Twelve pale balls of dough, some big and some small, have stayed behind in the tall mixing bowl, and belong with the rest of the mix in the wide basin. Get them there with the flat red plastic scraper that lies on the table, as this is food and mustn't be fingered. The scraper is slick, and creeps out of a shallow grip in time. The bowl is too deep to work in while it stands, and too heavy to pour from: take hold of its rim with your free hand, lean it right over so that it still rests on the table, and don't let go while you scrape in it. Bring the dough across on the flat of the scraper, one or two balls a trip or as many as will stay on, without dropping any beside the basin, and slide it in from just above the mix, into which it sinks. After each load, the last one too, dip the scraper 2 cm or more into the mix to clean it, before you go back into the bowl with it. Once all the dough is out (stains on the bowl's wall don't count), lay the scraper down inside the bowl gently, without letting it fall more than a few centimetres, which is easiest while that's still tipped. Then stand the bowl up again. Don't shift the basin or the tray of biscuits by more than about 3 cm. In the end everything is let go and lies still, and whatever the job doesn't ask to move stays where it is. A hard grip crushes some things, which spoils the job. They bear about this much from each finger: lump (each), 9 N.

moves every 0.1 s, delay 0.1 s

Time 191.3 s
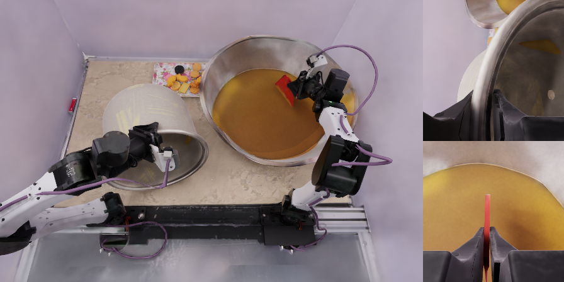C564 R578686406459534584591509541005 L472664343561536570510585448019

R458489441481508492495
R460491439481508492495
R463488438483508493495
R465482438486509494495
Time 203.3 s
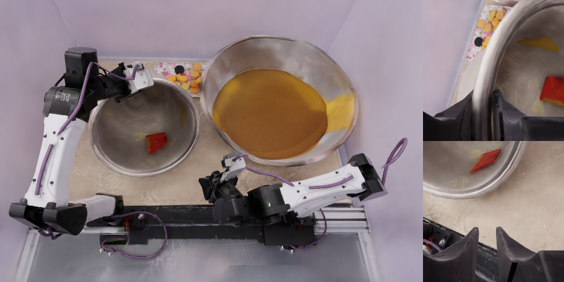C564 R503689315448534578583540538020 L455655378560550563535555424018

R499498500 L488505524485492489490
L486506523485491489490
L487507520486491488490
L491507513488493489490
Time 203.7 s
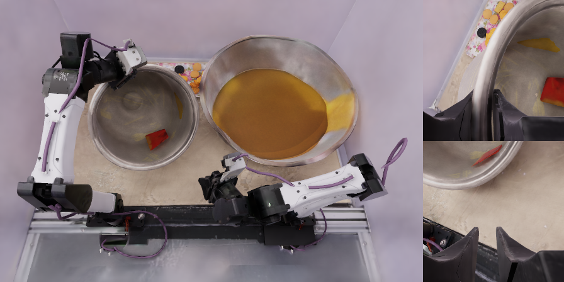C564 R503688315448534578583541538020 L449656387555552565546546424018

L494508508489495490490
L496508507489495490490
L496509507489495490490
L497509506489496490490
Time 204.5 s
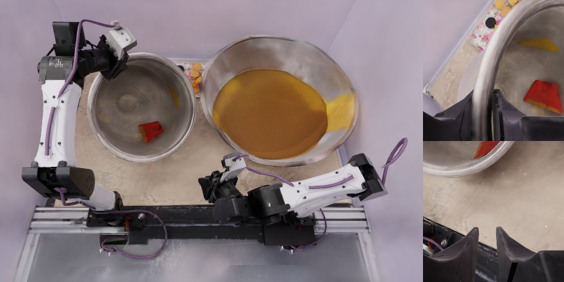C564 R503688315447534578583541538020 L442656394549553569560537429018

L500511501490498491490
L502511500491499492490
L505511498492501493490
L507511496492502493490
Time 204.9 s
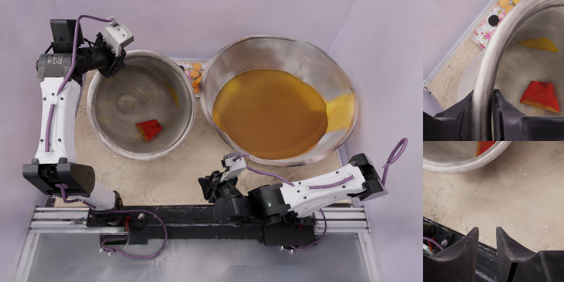C564 R503688315447534578583542538020 L440656396547553570564534431018

L507511496492502493490
L507511496492502493490
L507511496492502493490
L507511495493503494490
L508510495493503494490
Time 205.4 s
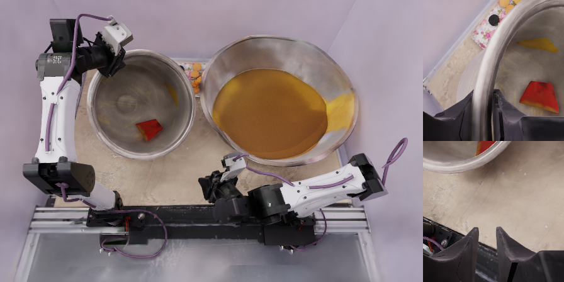C564 R503688315447534578583542538020 L440656396546553571566533432018

L509510494494504495490
L509510494494504496490
L508510495495504497490
L506510497496503498490
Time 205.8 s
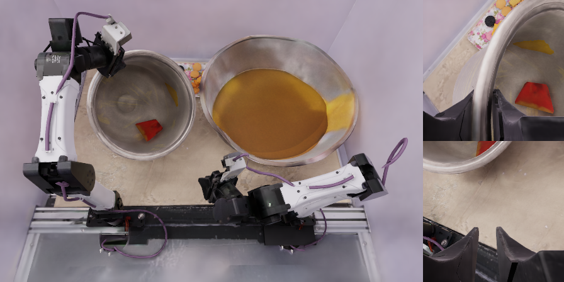C564 R503688315447534578583542538020 L441656395549553569566530431018

L505510497496502499490
L504509497496502499490
L504509497496502499490
L503509497496502499490
L503509497496502499490
L503509497496502499490
L504509497496502499490
L504509497496502499490
L504509497496502499490
L504509497496502499490
L499508500497499499490
L494506504498496499490
L489507508497492497490
L485509512495489496490
L478510517493483494490
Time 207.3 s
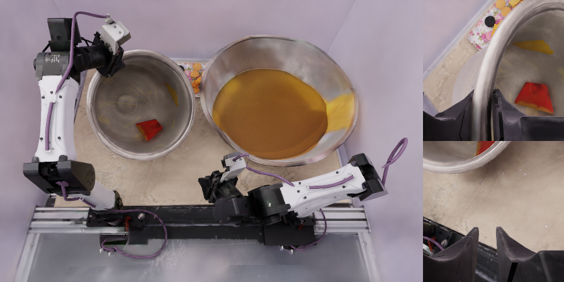C564 R503688315447534578583542538020 L439656396548553570568528432018

L473512521491479493490
L468514523489476492490
L464515522488473492490
L461517519488472491490
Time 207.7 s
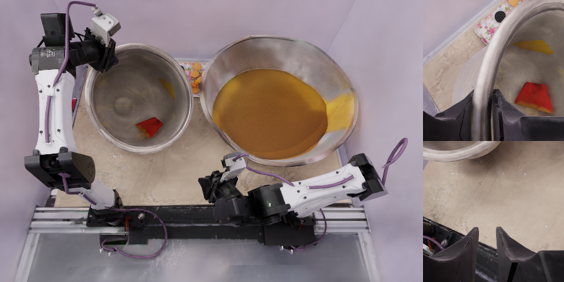C564 R503688315447534578583542538020 L431657402540555574580519443018

L459518514488471491490
L458518508489471490490
L458518504490470489490
L457519498491470489490
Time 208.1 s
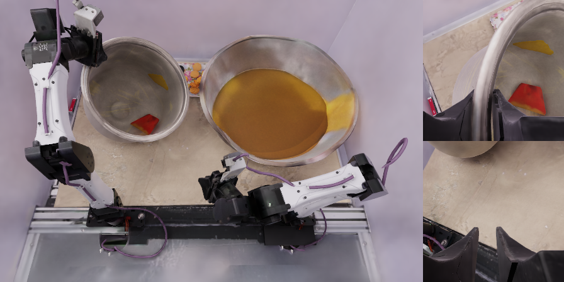C564 R503688315447534578583542538020 L420659406528557577592507462018

L458519494491470488490
L460519487493470488490
L460520481493469488490
L462520474494469487490
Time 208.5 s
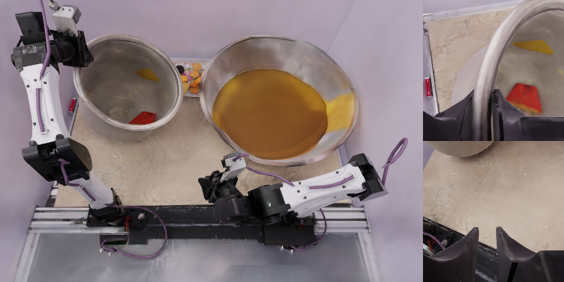C564 R503688315447534578583542538020 L407661404515557581599495485018

L464521471495469487490
L467522466495469487490
L470522463496469487490
L473522460497470487490
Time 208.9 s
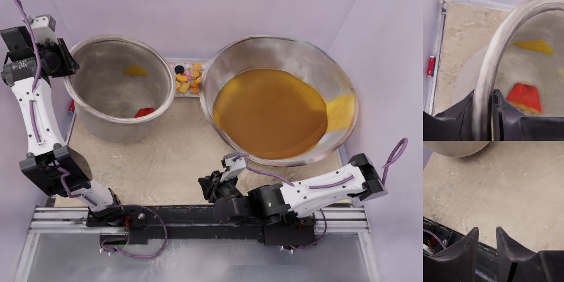C564 R503688315447534578583542538020 L397664397500555583598484510018

L475522457497470487490
L479522455498470487490
L481523452498470486490
L484523449499470486490
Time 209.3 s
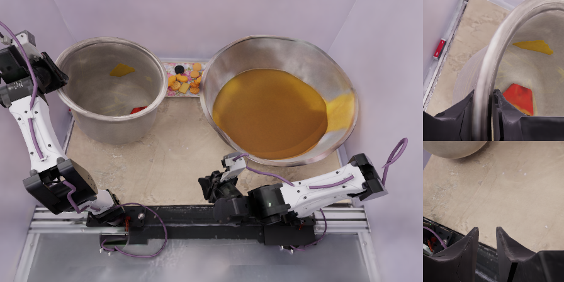C564 R503688315447534578583542538020 L389668387486553584590472533018

L488523448500470486490
L494519459499477490490
L499517462499480491490
L501515466499482492490
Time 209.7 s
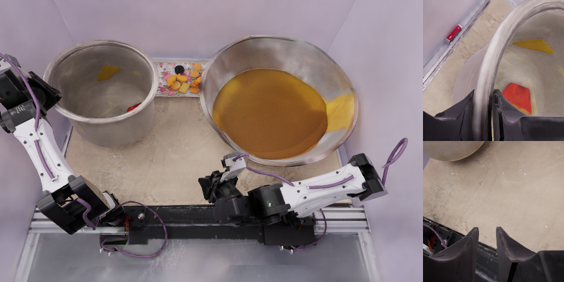C564 R503688315447534578583542538020 L385672376473552581578463550018

L502515466500483493490
L503514468499484493490
L504512472499486494490
L503510476499488495490
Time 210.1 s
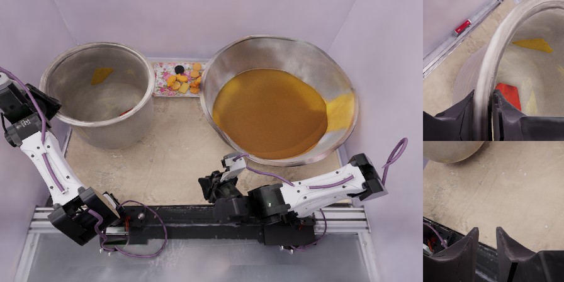C564 R503688315447534578583542538020 L385674369466551579569457558018

L504509478499490496490
L504508481499491497490
L505507482499492497490
L505506482499492498490
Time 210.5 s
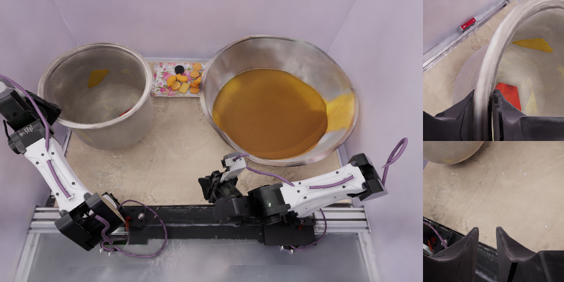C564 R503688315447534578583542538020 L385675365462551577564455562018

L504507481499492498490
L504506483499493498490
L504505486498495498490
L504503489498496499490
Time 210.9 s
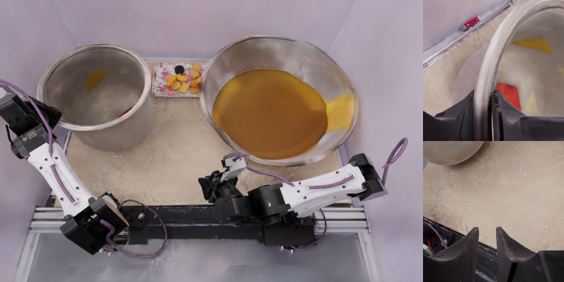C564 R503688315447534578583542538020 L385676363460551576561453564018

L504503490498496499490
L504503490498496499490
L504503490498496499490
L503503490498497499490
L503503492498497500490
L502503495
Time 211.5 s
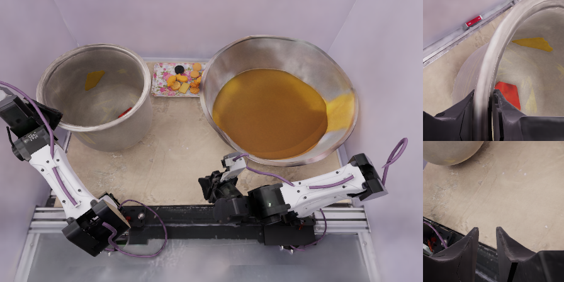C564 R503688315447534578583542538020 L386676361459552575559452566018

L500502497
L499502499
L499502500
L499502500
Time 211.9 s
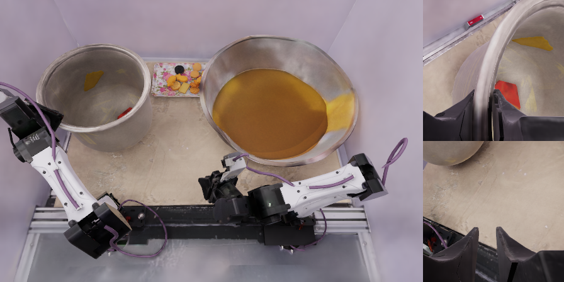C564 R503688315447534578583542538020 L386676361458552574558452566018

L499502500
L499502500
L499502500
L499502500
L499502500
L499502500
L499502500
L499501499
L500500499500500500490
L500500499500500500527
L500500499500500500527
L500500499500500500525
L495494502502499501500
L495494502503498501500
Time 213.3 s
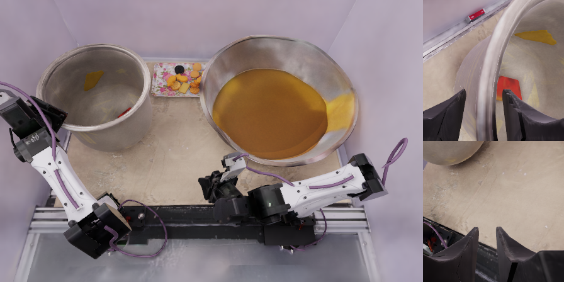C564 R503688315447534578583542538020 L387678360459554573558454567043

L495494502503498501500
L496494502503499501500
L495487499502499504500
L494480497502500507500
L493466491501502513500
L492453486501504520500
L494443483500507525500
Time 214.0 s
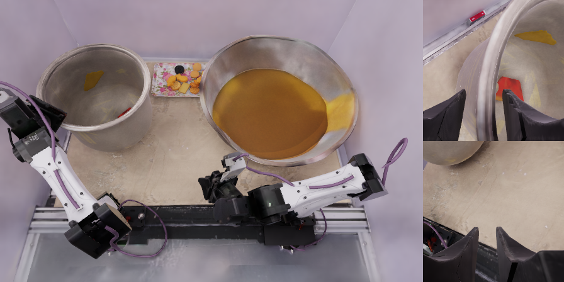C564 R503688315447534578583542538020 L386674359457552574562457566043

L498441481499508528500
L501449482499508526500
L502458484499507524500
L502473488499505516500
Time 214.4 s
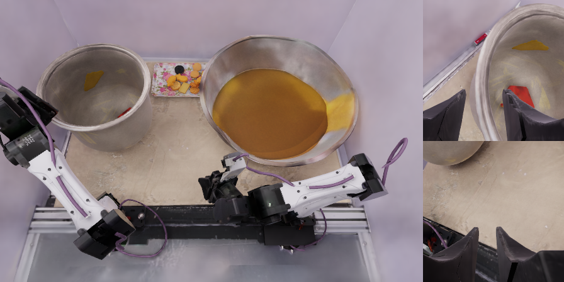C564 R503688315447534578583542538020 L385660355453541578576473560043

L501482492499502511500
L500486494500501507500
L500487495501500505500
L500487495501499504500
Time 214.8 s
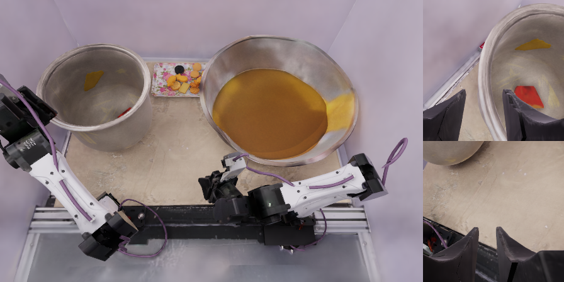C564 R503688315447534578583542538020 L385659354453540579579479558043

L500486496502499504500
L499487496502499503500
L499491497502499503500
L499495498
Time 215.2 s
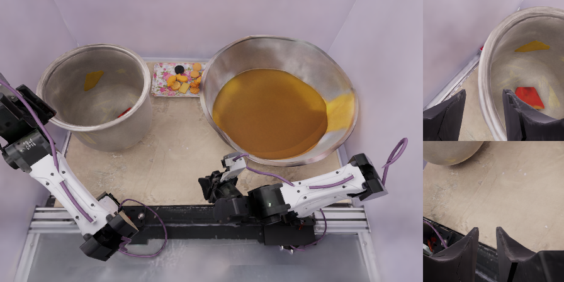C564 R503688315447534578583541538020 L385656353452537579579481558043

hold
hold
hold
hold
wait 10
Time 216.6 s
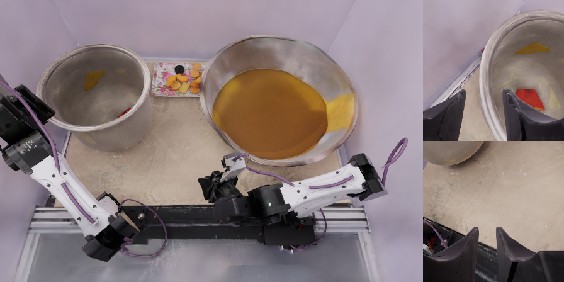C564 R503688315447534578583541538020 L385655353451536579579481558043

hold
hold
hold
hold
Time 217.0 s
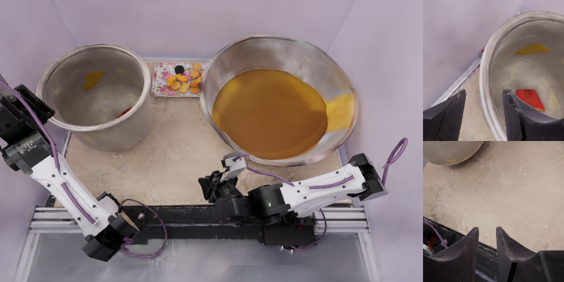C564 R503688315447534578583541538020 L385655353451536579579481558043

done
